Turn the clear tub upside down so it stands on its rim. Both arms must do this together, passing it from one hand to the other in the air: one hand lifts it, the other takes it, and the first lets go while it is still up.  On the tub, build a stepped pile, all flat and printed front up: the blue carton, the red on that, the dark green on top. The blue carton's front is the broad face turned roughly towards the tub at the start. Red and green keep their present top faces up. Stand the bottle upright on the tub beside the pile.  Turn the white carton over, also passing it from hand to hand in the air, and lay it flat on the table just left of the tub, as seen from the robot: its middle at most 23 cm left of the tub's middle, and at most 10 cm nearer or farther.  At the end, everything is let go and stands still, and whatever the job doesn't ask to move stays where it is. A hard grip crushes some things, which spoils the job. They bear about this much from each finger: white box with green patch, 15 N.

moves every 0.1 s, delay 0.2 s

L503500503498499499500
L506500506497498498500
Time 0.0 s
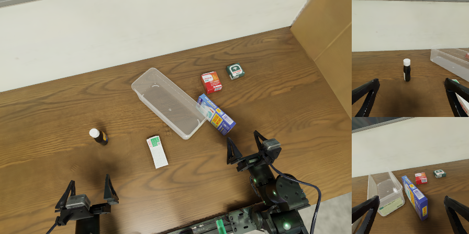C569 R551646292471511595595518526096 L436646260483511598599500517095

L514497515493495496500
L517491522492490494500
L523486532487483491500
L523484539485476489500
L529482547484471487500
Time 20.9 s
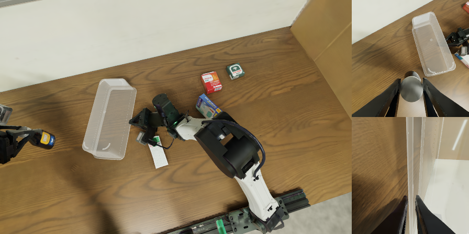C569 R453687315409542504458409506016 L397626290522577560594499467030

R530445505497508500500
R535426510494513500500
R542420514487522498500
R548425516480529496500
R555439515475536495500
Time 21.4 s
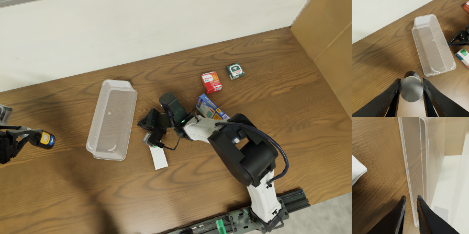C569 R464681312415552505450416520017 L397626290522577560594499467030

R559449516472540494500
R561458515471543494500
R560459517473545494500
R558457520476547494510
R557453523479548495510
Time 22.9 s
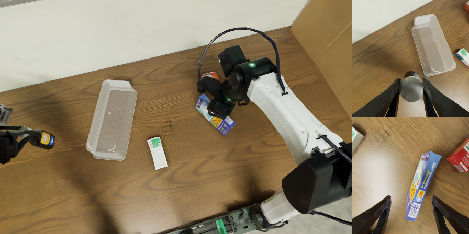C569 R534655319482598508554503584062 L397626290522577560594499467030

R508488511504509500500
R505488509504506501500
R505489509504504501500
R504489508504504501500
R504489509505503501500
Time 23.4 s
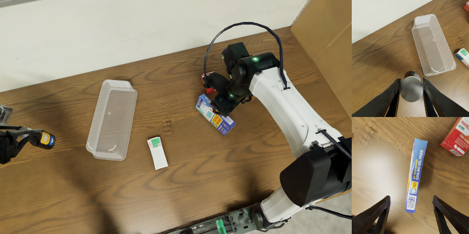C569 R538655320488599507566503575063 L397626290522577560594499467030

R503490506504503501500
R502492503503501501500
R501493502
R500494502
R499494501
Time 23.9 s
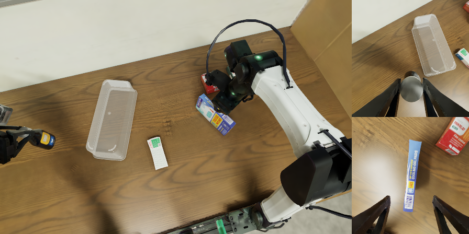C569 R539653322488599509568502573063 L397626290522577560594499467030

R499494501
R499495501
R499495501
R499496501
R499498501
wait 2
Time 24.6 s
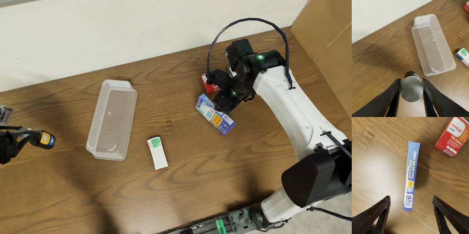C569 R539652322487599510568501573063 L397626290522577560594499467030

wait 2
R500505499500502500500
R500510498500503500500
R500523495498505499500
R501537489496507499500
R501549488494507498500
R501552487493506498500
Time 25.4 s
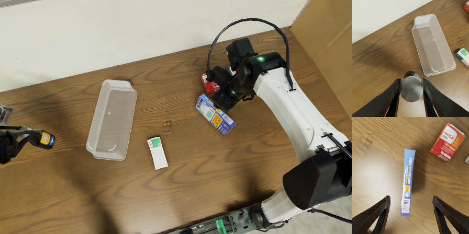C569 R538653325485598516570498572063 L397626290522577560594499467030

R501546488493505498500
R500543488492503497500
R500537487492502497500
R500535487492501496500
R500532485491501496500
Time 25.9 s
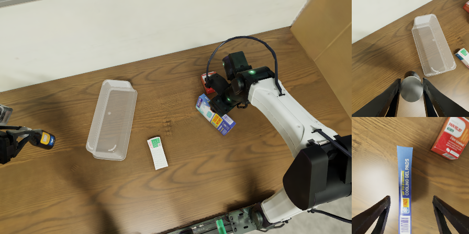C569 R538664326485597519574498568063 L397626290522577560594499467030

R500530486491500496500
R501529486491500497500
R501528486491500497500
R501526486491500497460
R501525485491500497460
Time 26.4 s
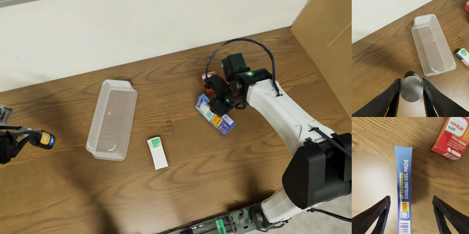C569 R538665326485597519574498567063 L397626290522577560594499467030

R499512487492500498475
R498501488493501499491
R489488488492502504491
R478475491493504509491
R460468495494507519490
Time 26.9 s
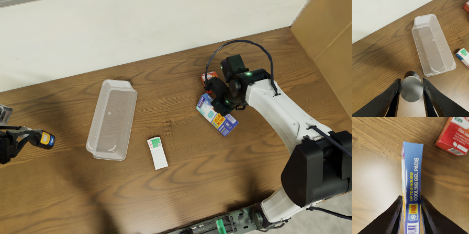C569 R539667323487598514575501567027 L397626290522577560594499467030

R446466496493511526490
R437470491489513533490
R431473488487515537490
R428476487486515539490
R428477484484515540490
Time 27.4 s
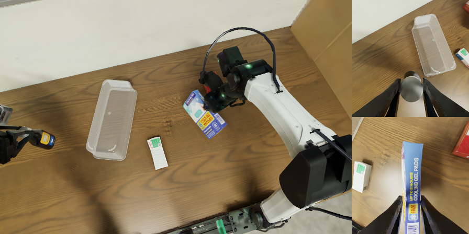C569 R525656322465593509578524557027 L397626290522577560594499467030

R431483475480515539490
R433484472479515539490
R436486471478514538490
R440490469475512537490
R446496469473511534490
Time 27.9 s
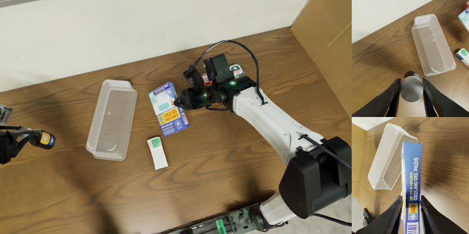C569 R497651323426566515565563542027 L397626290522577560594499467030

R450502470471510532490
R451509472470510530490
R451521477469510528490
R449539480466510523490
R449545487467511519490
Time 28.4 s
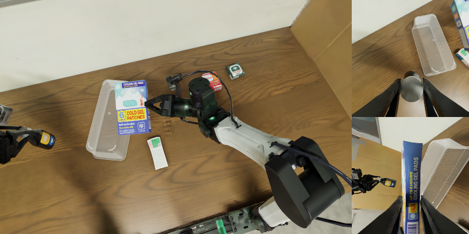C569 R473642316404520519525592531027 L397626290522577560594499467030

R455542493473511513490
R461536499480510509490
R473523506488509506490
R483512509494507505490
R492506509497505503490
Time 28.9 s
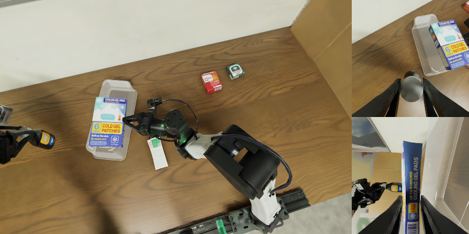C569 R453656308403504522505600503027 L397626290522577560594499467030

R495505507498504501490
R496503504
R495503503
R495502502
R495502501
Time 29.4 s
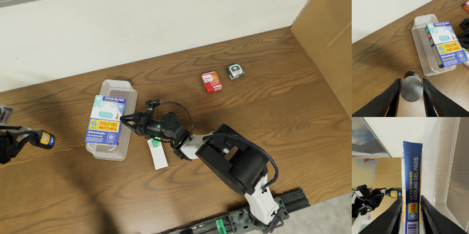C569 R452658310404503527502600499027 L397626290522577560594499467030

R496503500
R498504500
R499502501
hold
hold
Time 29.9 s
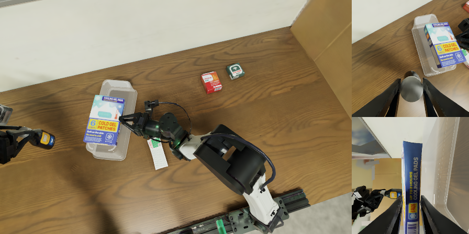C569 R450659310404503527502600498027 L397626290522577560594499467030

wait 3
R501502500
R501504500
R502508500
R503511500
R504512500
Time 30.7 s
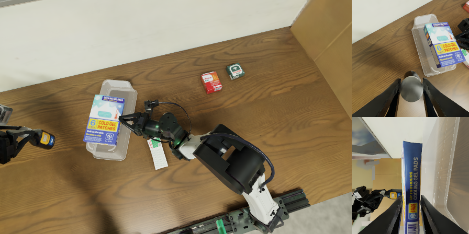C569 R450659310404502528502600499027 L397626290522577560594499467030

R505512500
R505510500
R505508500
R504507500
R504506500
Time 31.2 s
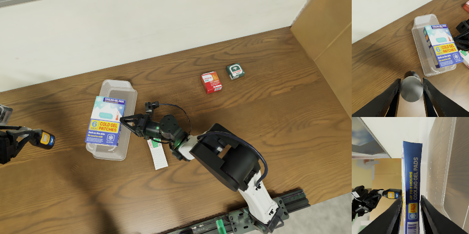C569 R450662310404501528501600499027 L397626290522577560594499467030

R505506500
R506505500
R514503499499500496524
R521502497499499494524
R529495496499500492515
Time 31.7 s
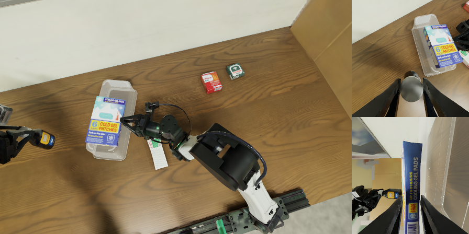C569 R450662310404501528501600499031 L397626290522577560594499467030

R534494496498500489500
R523477496502499493500
R512465496505498497500
R498474496504498499500
R488485497503498499500
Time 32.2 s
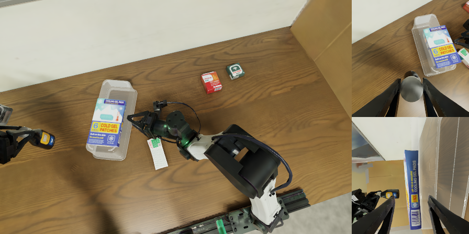C569 R458660310405512529511599494049 L397626290522577560594499467030

R479490500503499499500
R471491501503499500500
R472499500
R477509502
R491508501500501496500 L501500502
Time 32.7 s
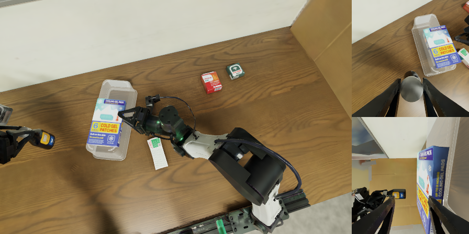C569 R451652311404509527509600497049 L397626290522577560594499467030

R501502500500501496500 L502500503
R515496492500502491500 L507498512500499500490
R527490486500503486500 L512497520500497500490
R540488473503504477500 L522494535499495500490
R546487465506504471500 L529492545499494499490
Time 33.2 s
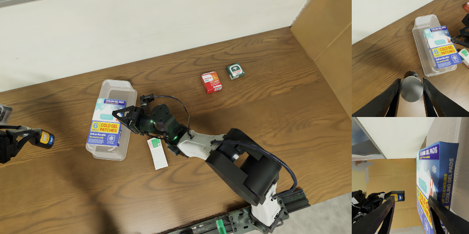C569 R449653310405516527515599494049 L398626291521577561594500467030

R546490460512502465500 L530490553499491499490
R544497458517500460500 L527491557498489498490
R544515459520496455500 L527497558497487498490
R543522464522494453500 L528500558497486498490
R541522471525490454513 L530505556498486499490
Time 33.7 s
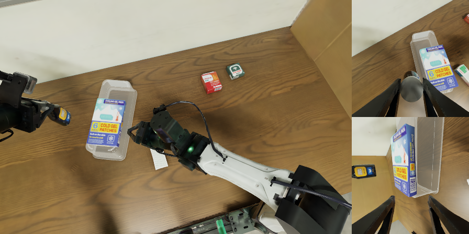C569 R466654293425560528560579493049 L411622310518576562595502470030

R538518476527487456513 L531508554499486499490
R535514482526485460518 L533515551499486500490
R532514485524485463512 L534520550499486500490
R525512492519488470507 L532525545498487500490
R520512495515491476500 L530528542499488500490
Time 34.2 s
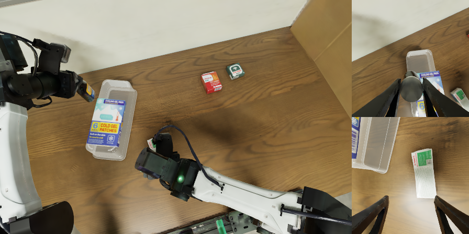C569 R482668275467587535594527521070 L426625332513577562598500479030

R514506501511495485500 L522527533500489501490
R508500504508497491500 L516524526500490501490
R507498504505498495500 L507518515500492501490
R506500503503498495500 L501517510499494501490
R505500501502498496500 L499515505498495501490
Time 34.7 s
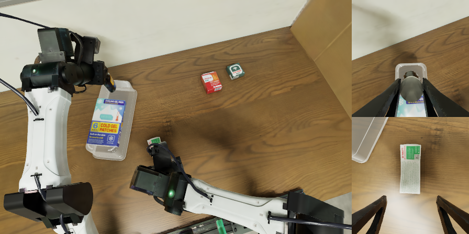C569 R487671273482587545595503532074 L438634345508577563599500487030

R505500501502499496500 L499513503498496501490
R504500500501499497500 L500512504498497502490
L501510503498497502490
L501508503499498501490
L501509503
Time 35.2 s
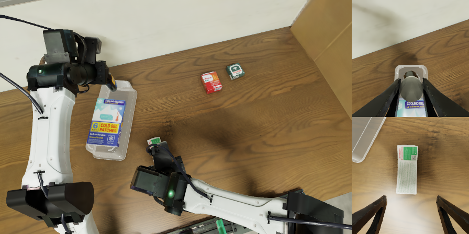C569 R488671273484587547595499533074 L438636346506577563600500490030

L501508503
L502508502
L501507501
L500504501
hold
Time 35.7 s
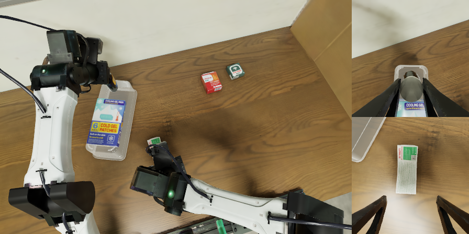C569 R488671273485587547594499533074 L438638347505578563600500492030

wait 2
R497504500 L499502500500500500509
R495508500500501500500 L499504500
R492519503 L499508499
R488526506501502502500 L499509499
R489532511500503501500 L499509498
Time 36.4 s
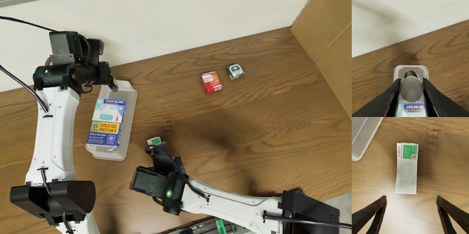C569 R487673273486587546594498534074 L438639347505578563600500492030

R494536513500503499500 L499506497
R499532514500503499495 L499505495
R502525515500503500495 L499507493
R505516513500502500495 L499507493
R507513509500501499495 L499507493
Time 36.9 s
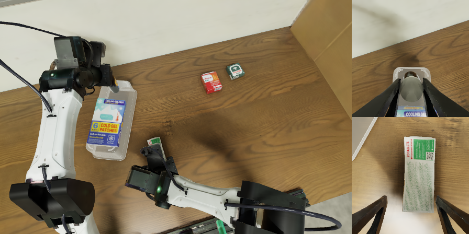C569 R481685276484587547595499533071 L438643348505576564600501492030

R508510505499501498495 L499507493497500500500
R508509503499501498495 L499507493497500500500
R508508503499501498495 L499507493497500500500
R508507503499501499495 L499508493496500500500
R508506503499501499495 L499504490497500500500
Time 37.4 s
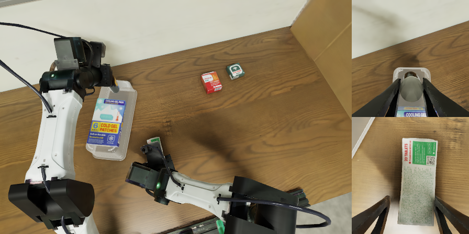C569 R480688278484587548595500532063 L438643348505576565600501492030

R508506503499501499495 L499500488497500500500
R507506502499501499495 L498490482497500500537
R507507500499500499495 L497481477498500499537
R505501499499500499495 L498464475502499495519
R503494499499500499495 L499444473507499491500
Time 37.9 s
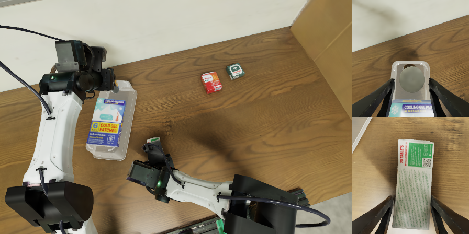C569 R481688279485586548595499531054 L439646344505580559600499492057

R501480501498500502495 L502438473509498483500
R500467504498500506495 L505446473508497476500
R498450511496500516495 L510460474506497469500
R493437517496500525495 L516469475504498465500
R495434521494500533509 L519470478505498462500
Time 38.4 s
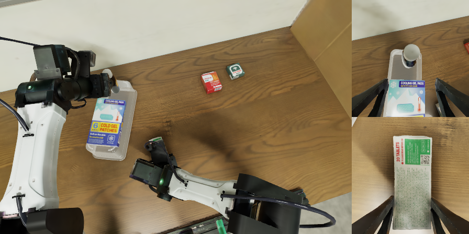C569 R484687280486588545595499531050 L438636332515579560599485496067

R496439521491499537500 L522467478506498461500
R496446518488497538500 L524466478506498461500
R494447514487495539500 L526466478505499460500
R489447510487493540500 L527469479504499460500
R486446508487493542500 L527472478503499460500
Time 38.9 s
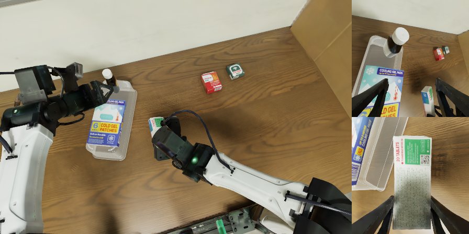C569 R485665293452578541588542523050 L443635324542564564583444502067

R483446507486494543500 L528476478501499460500
R483447505484494543500 L528478478499500459500
R482449504483494542500 L529482479498500459505
R482455503481493541500 L529486479495501459505
R483469502479493535500 L527491479492501461500
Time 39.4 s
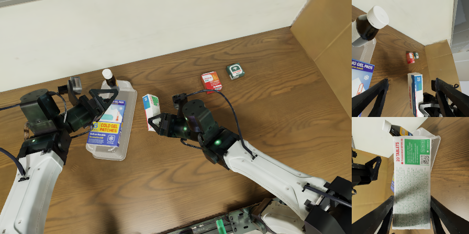C569 R480644305417542536551584519050 L452632319561534572550414498068

R485479501477493531500 L528493482490502464500
R488485499480494523500 L524493486490503470500
R492490499482494516500 L517495492490502476500
R496494498487496509500 L509498497492502485500
R498495497492497505500 L505501501493501491500
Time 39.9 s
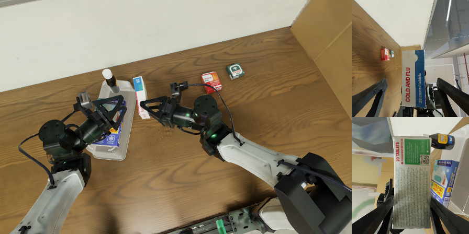C569 R474630310404505529508599508050 L461630313568505573512401496072

R498494497496497504500 L502498502497501496500
R498494497498498503500 L502496502
R498496497498498502500 L502496502
R499496497 L502496502
R499496497 L502496502
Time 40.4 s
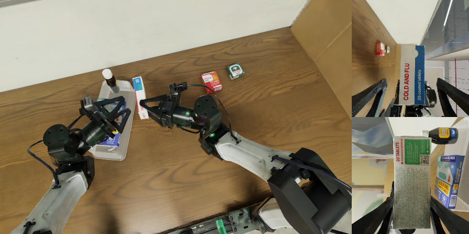C569 R474630310404502527502600500050 L463631312569504573501400504072

R499496498 L501496502
R499496499 L501495502
R499496499 L500495502
R500496500 L500495502
R500497500 L499495502
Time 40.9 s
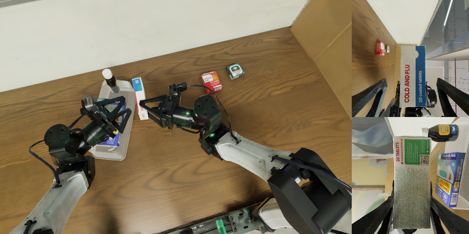C569 R474630310403502526502600498050 L463632312569503572501400504072

R500497500 L500495502
R500497500 L500497501
R500498500
R500498500
R500497500
R500497500
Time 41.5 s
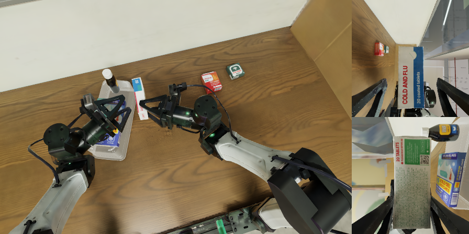C569 R474630310403502525501600498050 L463631313569503572501400503072

R500498500
R500497500
R500498500
R500498500
R500498500
R500498500
R500498500
R500498500 L504500504
R500498500 L507500508
R500498500 L513501515
R500498500 L516503520
R500498500 L516503522499499500495
R500498500 L515504522499498500495
R500498500 L509503517499498500495
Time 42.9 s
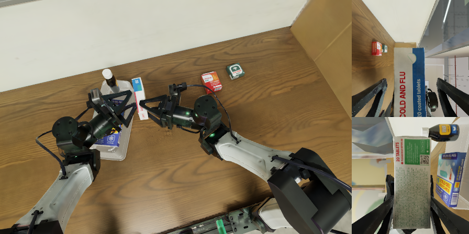C569 R474630310403502525501600498050 L469630317571502570501400501071

R500498500 L505504512498497500495
R500498500 L501504507498497500495
R500498500 L499503505498498500495
R500498501 L498504504498498500495
L498504503498498500495
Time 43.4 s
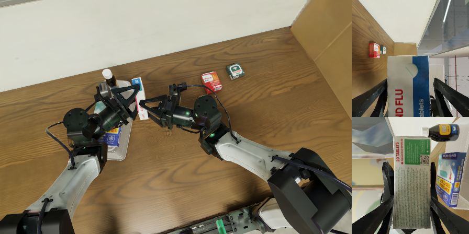C569 R474630310403502525501600498050 L473630322571502570502400501062

L498505503498498500495
L498504503498498500495
L499504502498499500495
L500502502499500500495
R500499500 L500501501500500500495
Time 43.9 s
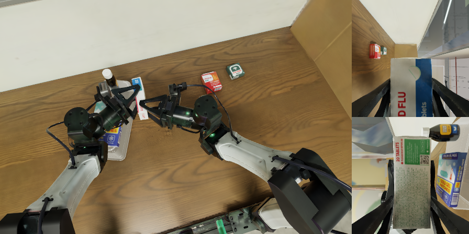C569 R474629309403502525501600498050 L473631323570503571501400502053

R501499500 L500501500500500500495
R509500497 L499502499500500500495
R517500496 L498502497500500500495
R532503498502503497528 L490503494499500502509
R546507500505506494528 L481504491499500505500
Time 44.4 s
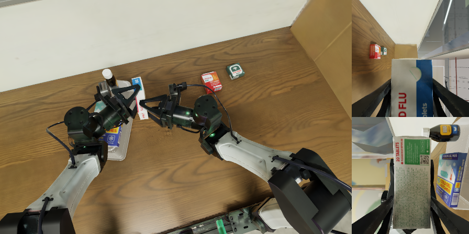C569 R474629310403502525501600498050 L473631323570503571501400502050

R555518510510511486514 L468504488500502511500
R556533518513514479500 L461498484503504517500
R557544529517517471500 L458485484509508524500
R558548537521519465500 L458471487515512529500
R559552542523518459500 L457465490519514534500
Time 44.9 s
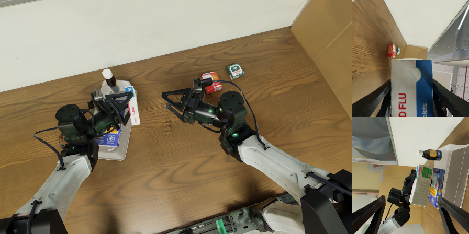C569 R493629315408510539514599508077 L463642321568521570509403521050

R560550546523517455500 L455468492522516536500
R559548550522512452506 L450475495522517539500
R559550553519509449506 L445487499520518541500
R560561551513506447508 L439508503516517544500
R560566548508503446506 L434520504513517547500
